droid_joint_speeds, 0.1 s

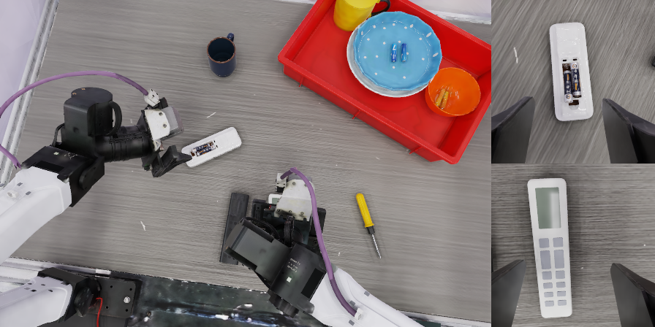R joints 64 90 53 -41 32 61, 178 -75 64, 55 -6 -83, -1 -100 7, 74. L joints -9 83 41 -2 44 35, 318 147 102, 39 -77 -50, -89 -45 0, 58. Camera 145 1 756, 22 2 -98, 13 -99 0

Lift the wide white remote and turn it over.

[-0.01, 0.01, 0.04, 0.00, 0.01, -0.01, 0.15, 0.00, 0.00, 0.00, 0.00, 0.00, 0.00, 0.34]
